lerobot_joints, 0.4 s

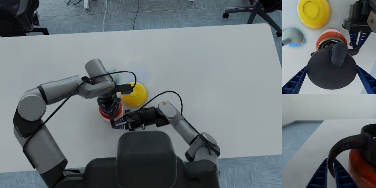R joints -32 -22 43 -63 60 -63 -18, 277 111 97, -19 96 -21, 98 19 -1, 12. L joints -110 56 -99 -100 -71 -68 -73, 376 124 237, 1 -1 -100, -98 -18 -1, 97. Camera 36 -15 1363, 31 -1 -95, -4 -100 0
{"right_j1.pos": -32.4, "right_j2.pos": -22.0, "right_j3.pos": 42.6, "right_j4.pos": -62.8, "right_j5.pos": 60.4, "right_j6.pos": -62.5, "right_j7.pos": -17.7, "right_grip.pos": 12, "left_j1.pos": -110.4, "left_j2.pos": 56.0, "left_j3.pos": -99.1, "left_j4.pos": -99.9, "left_j5.pos": -71.4, "left_j6.pos": -67.8, "left_j7.pos": -72.6, "left_grip.pos": 96}

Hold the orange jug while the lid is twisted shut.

{"right_j1.pos": -32.4, "right_j2.pos": -22.0, "right_j3.pos": 42.6, "right_j4.pos": -62.8, "right_j5.pos": 60.3, "right_j6.pos": -62.5, "right_j7.pos": -17.7, "right_grip.pos": 0, "left_j1.pos": -108.5, "left_j2.pos": 54.7, "left_j3.pos": -100.3, "left_j4.pos": -99.7, "left_j5.pos": -73.2, "left_j6.pos": -65.7, "left_j7.pos": -73.3, "left_grip.pos": 70}
